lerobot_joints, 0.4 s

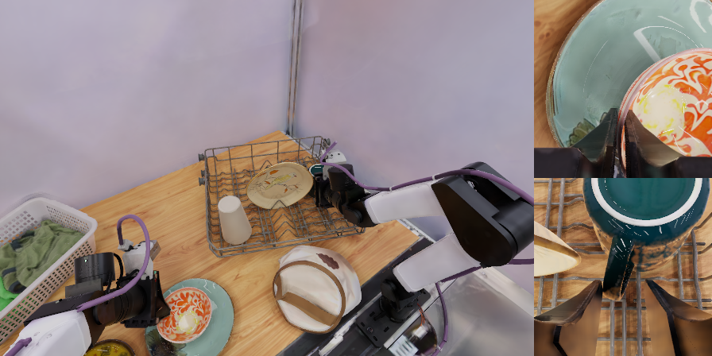R joints -5 75 23 25 17 9, 339 -382 74, 81 -37 -45, -41 -91 1, 31. L joints -19 86 50 -24 24 9, 280 139 70, 29 -54 -79, -62 -73 28, 6. Camera -47 89 684, 60 -41 -68, -57 -82 0
{"right_j1.pos": -4.8, "right_j2.pos": 75.4, "right_j3.pos": 22.9, "right_j4.pos": 24.5, "right_j5.pos": 17.1, "right_j6.pos": 8.8, "right_grip.pos": 37, "left_j1.pos": -19.2, "left_j2.pos": 86.0, "left_j3.pos": 49.9, "left_j4.pos": -23.9, "left_j5.pos": 24.5, "left_j6.pos": 9.5, "left_grip.pos": 7}

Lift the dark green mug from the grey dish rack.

{"right_j1.pos": -7.4, "right_j2.pos": 78.6, "right_j3.pos": 23.3, "right_j4.pos": 27.4, "right_j5.pos": 15.1, "right_j6.pos": 7.8, "right_grip.pos": 38, "left_j1.pos": -19.6, "left_j2.pos": 86.3, "left_j3.pos": 49.0, "left_j4.pos": -21.1, "left_j5.pos": 24.2, "left_j6.pos": 9.2, "left_grip.pos": 0}
